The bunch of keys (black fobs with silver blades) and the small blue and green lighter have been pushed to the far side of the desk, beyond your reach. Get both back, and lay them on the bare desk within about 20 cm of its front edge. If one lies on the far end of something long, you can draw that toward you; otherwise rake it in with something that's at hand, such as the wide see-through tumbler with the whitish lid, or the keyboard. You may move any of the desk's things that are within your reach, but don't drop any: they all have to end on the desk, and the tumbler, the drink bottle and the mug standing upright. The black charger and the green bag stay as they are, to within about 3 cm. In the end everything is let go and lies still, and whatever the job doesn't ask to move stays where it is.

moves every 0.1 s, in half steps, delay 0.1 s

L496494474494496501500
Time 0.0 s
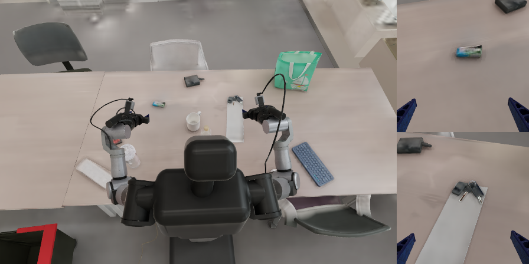C562 R577772436474557578595500531104e602752323 L417776424516559579598498482104e415758311

L491488449487492501500
L486484435485490501500
L487484431484490500500
L488484436483490502500
L490482436485490503500
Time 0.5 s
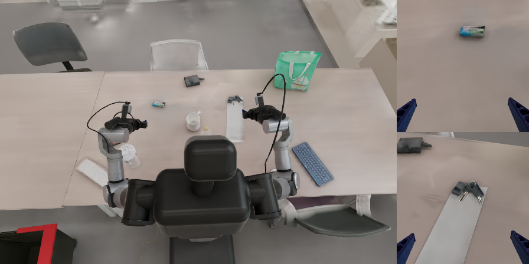C562 R577772436474557578595500531104e602752323 L414773407508571570600496492104e411757307

L489482432485490501500
L487482429484490500500
L489488457489494502500e458470478
L491488459489494502500e450464474
L489492438483490502500
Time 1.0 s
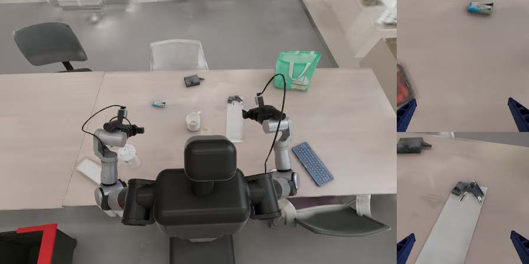C562 R577772436474557578595500531104e602752323 L412770394504578562600495500104e405753303

L489484430483490502500
L491488457491494502500e465466476
L489490457489494502500e458456470
L488494436483492502500
L486486427483490502500
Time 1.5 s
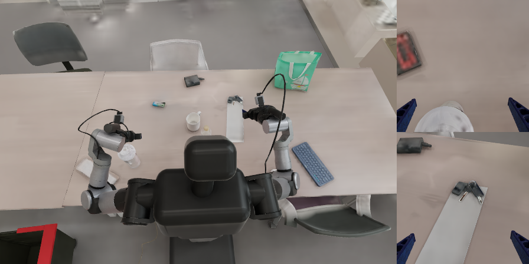C562 R577772436474557578595500531104e602752323 L410767379499586551600497508104e396744298

L492490455489494502500e467456472
L491494459489494502500e469456473
L491498449487492501500
L489496448487492501500
L493496459490494500500e478458472
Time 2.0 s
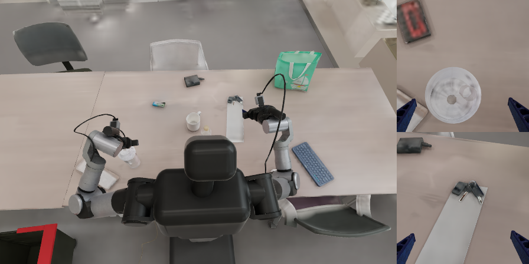C562 R577772436474557578595500531104e602752323 L408765366495591542599498516104e390736292

L493496476494496501500e479458475
L494498480496498501500
L497500479496498501500
L497500479496496501500e486464478
L498500483496496501500e483454476
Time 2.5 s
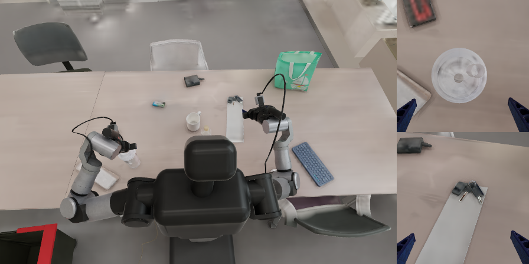C562 R577772436474557578595500531104e602752323 L407764360494593537598499519104e387728286

L494500482496498501500
L498500483496498501500
L498500483e491464484
L499500487496500501500e488454479
L496502491
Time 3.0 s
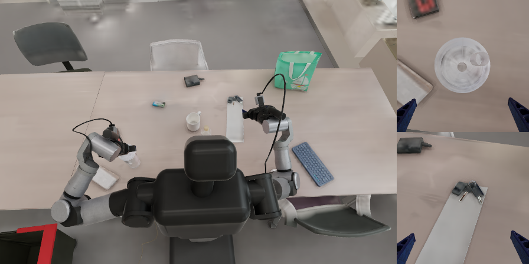C562 R577772436474557578595500531104e602752323 L406764357493594534598500520104e385721283

hold
hold
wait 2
L500514508
L498528516
L499542520e496476501
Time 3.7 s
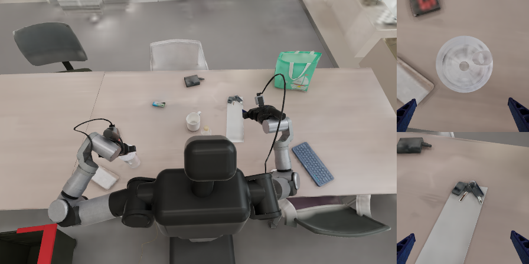C562 R577772436474557578595500531104e602752323 L406767358493594534598500521104e384718282

L499550524e493474505
L496558518
L498558520
L498554520
L498552518
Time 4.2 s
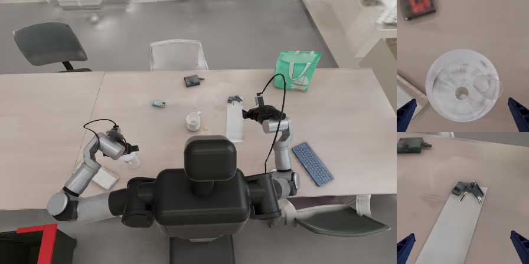C562 R577772436474557578595500531104e602752323 L405781365492594534598501521104e384717284

L499544514
L499534512
L501518506500500498460
L502506502500500498460
L500500500500500500460
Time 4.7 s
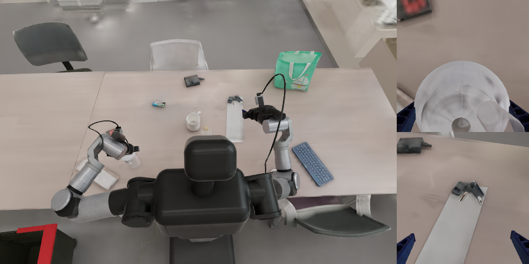C562 R577772436474557578595500531104e602752323 L405787367493594534598500520094e384720286

L500500500500500500460
L502500500500500500460
L502478500
L500456500
L499442504
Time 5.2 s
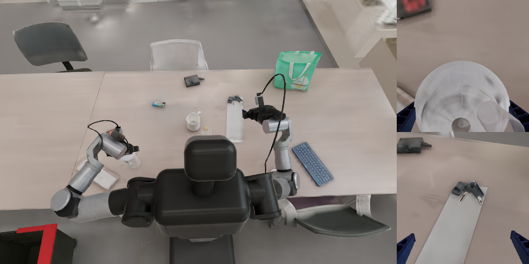C562 R577772436474557578595500531104e602752323 L405783367493594533598499521094e384719287

L500444502
L500466502
L499486504
hold
hold
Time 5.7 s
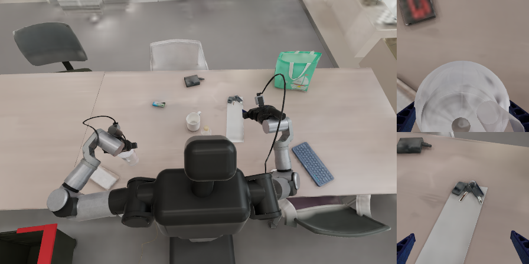C562 R577772436474557578595500531104e602752323 L405776368493594534598500521094e383716290

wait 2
L508500526506500501490
L516500555510502502490
L519502568512502501490
L519502570512502501490
L521504568512502501490
L523504571514502501490
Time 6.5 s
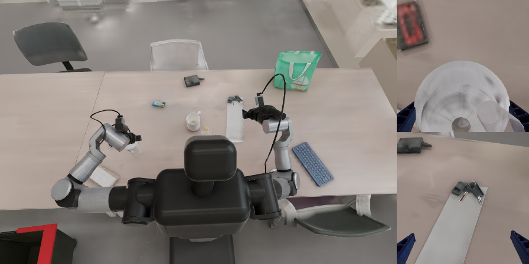C562 R577772436474557578595500531104e602752323 L409776383492590543598500519094e384718298

L523504571514502501490
L523504571512502501490
L516502549508502502490
L516502549508502502490
L519504562512502501490
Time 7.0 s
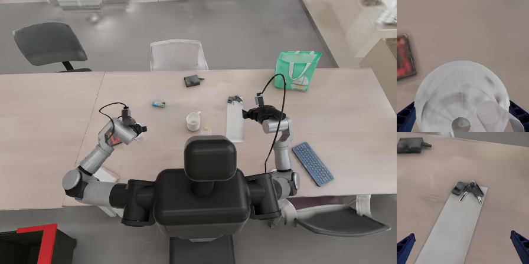C562 R577772436474557578595500531104e602752323 L413777398491585552598500518094e388724308

L523504571514502501490
L516504547508502502490
L518504549508502500490
L518504564512502501490
L523504569512502501490
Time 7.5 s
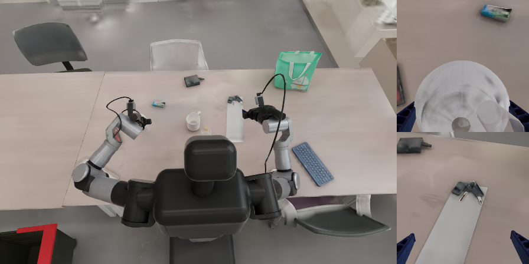C562 R577772436474557578595500531104e602752323 L418777414491578561599499516094e393730317

L516504547508502502490
L516504549508502502490
L517504561512502503490
L523502571512502501490
L516504547508502500490
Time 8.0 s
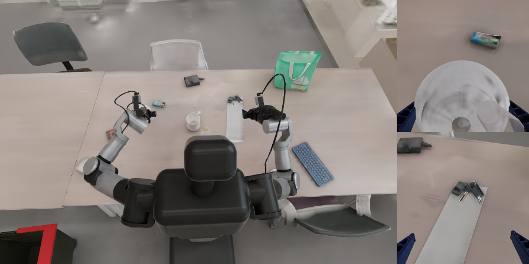C562 R577772436474557578595500531104e602752323 L423777430491571569599499514094e401734326

L516504549508502502490
L517506559510502502490
L523504569512502501490
L512504548508502502490e532516522
L516504549508502502490
